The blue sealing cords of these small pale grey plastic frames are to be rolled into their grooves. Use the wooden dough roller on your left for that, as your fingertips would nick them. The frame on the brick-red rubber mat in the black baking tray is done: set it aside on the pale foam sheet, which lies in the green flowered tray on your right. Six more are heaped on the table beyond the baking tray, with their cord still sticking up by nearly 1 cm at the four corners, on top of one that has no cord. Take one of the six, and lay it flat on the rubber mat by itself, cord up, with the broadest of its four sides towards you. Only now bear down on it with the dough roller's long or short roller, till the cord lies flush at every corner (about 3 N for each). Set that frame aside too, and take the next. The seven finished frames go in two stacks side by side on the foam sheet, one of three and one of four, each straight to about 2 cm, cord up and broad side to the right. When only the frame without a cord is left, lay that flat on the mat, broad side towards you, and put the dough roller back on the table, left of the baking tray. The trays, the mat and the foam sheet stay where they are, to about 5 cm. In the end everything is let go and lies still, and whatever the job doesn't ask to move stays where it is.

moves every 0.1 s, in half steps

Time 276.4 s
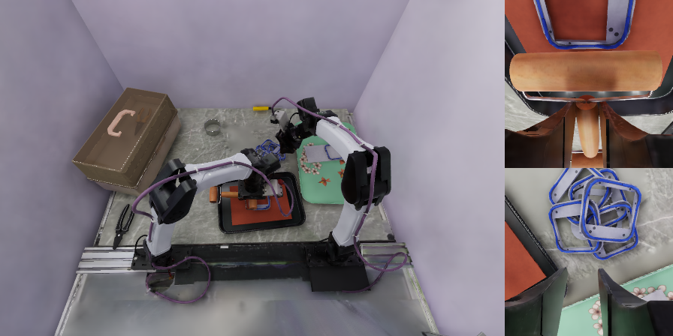C560 R533685383446581524543501590035 L494699335501600498506498400023

R482462522511498513500 L507500508507494508490
R485466519510498512500 L503488504506498505490
R491476513507500508500 L502484505507498504490
R496484507 L502484505505500503490
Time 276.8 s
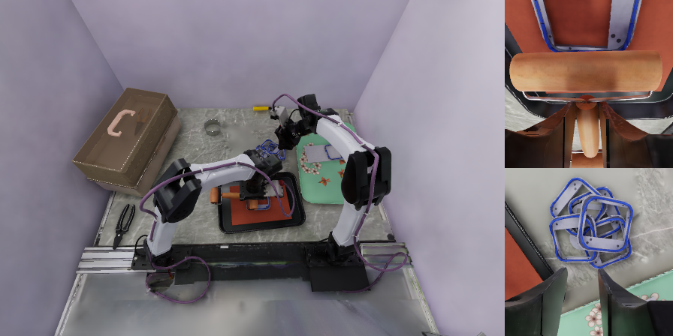C560 R530682385442577527542500591035 L495701336499600498508498400023

R501492503 L502484505505500503490
R504496500 L502486505
R504498500 L501490503
R503498499 L499496502
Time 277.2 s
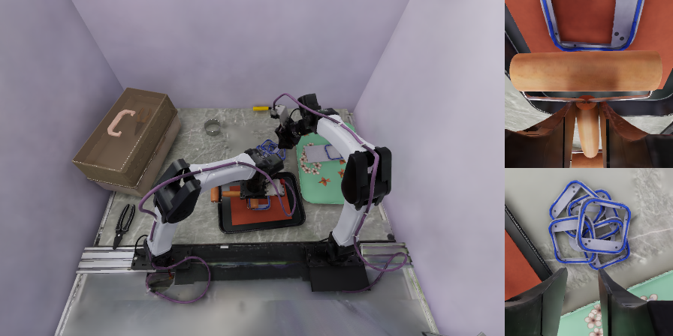C560 R530681386441576528542500591035 L495699336498600500508500400023

hold
hold
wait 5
L500516496498504504490
L499530493495506506490
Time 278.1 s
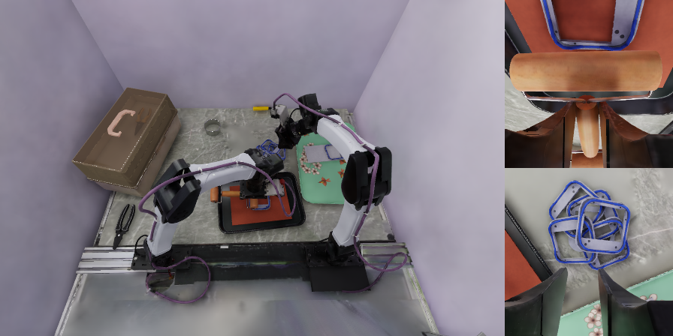C560 R530681386441576528542500591035 L495699336497600500508501400023

L497544489492506511490
L494552490491504513490
R501504498 L486560488489504517490
R501504498 L478564486488504519490
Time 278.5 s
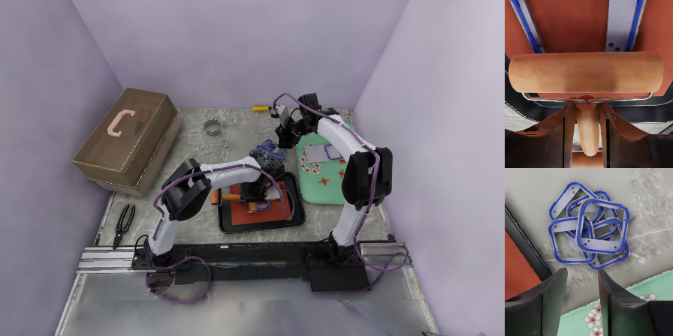C560 R530680386441575528542499591035 L494705335491600496508497400023

R501504498 L467564481486504518490
R501504498 L452574475483504523490
R503504499 L442566472483504523490
R503504499 L436558471484504521490
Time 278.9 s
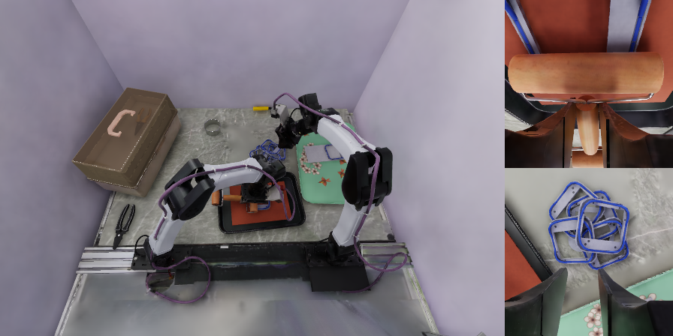C560 R530680386441575528542499591035 L495707335490599496507497400023

R503504499 L454528480490504511490
R501504498 L471496491497504501490
R501504498 L489480499499504497490
R501504498 L508464506501502494490
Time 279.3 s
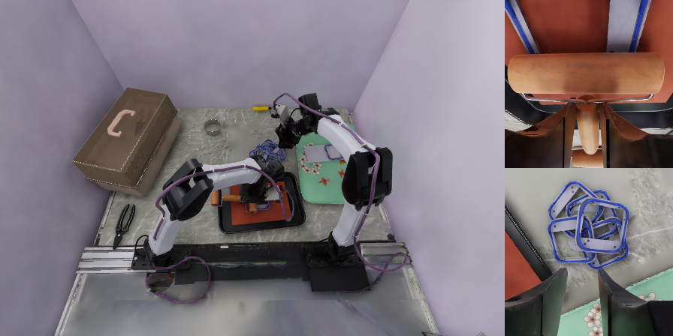C560 R530680386441576528543499590035 L494707335491600497507498400023

R501504498 L525464509501502494490
L541464508502502492490
L559478504
L564498495
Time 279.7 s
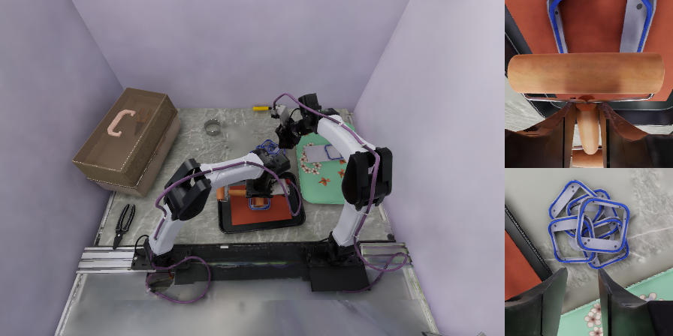C560 R530681386441576528543499590035 L502701339497600501506501400023

L558512488494502508490
L546514486494500508490
L517508484494498508490
L498504487493496505490
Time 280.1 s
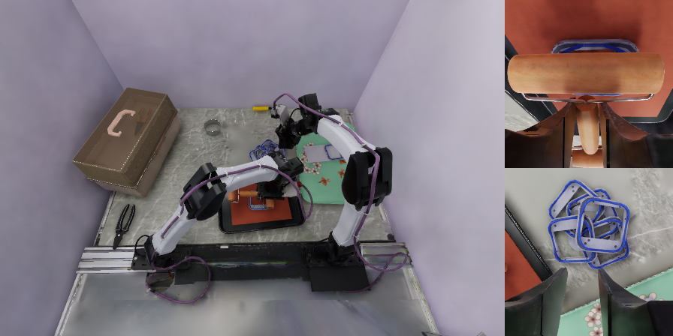C560 R530681386441576528543499590035 L511703338495600500505500400023

L488512489492498507490
L488522489491498509490
L482548486490500515490
L478566482487500520490
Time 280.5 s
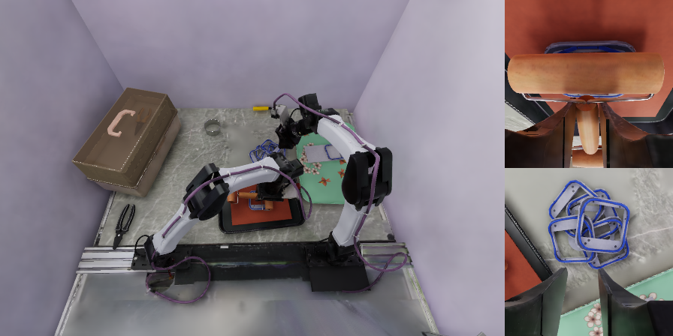C560 R530681386441576528543499590035 L510706337491600498505499400023

L477570479486498522490
L474582477483498525490
L478578477483498523490
L483568476485500519490
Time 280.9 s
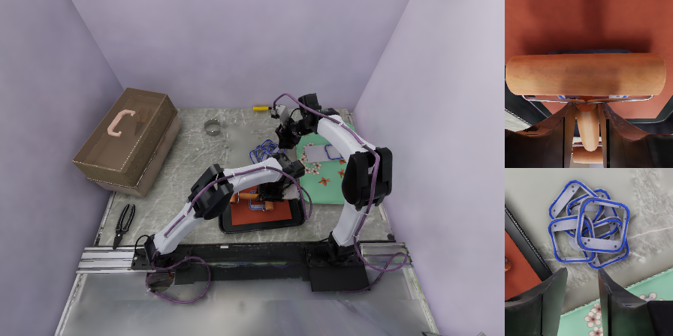C560 R530681386441576528543499590035 L510708337488599497506497400023

L494528486492500507490
L507490495498500495490
L499464497503500486490
L490440502507500479490
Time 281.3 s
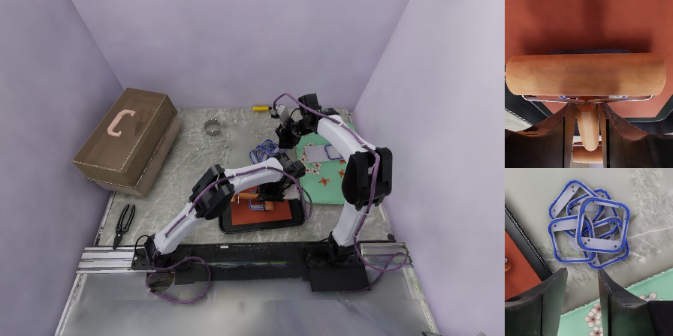C560 R530681386441576528543499590035 L510707337486599497506497400023

L471424499507500479490
L458410498505500482490
L430408500503500481490
L397418498500500482490
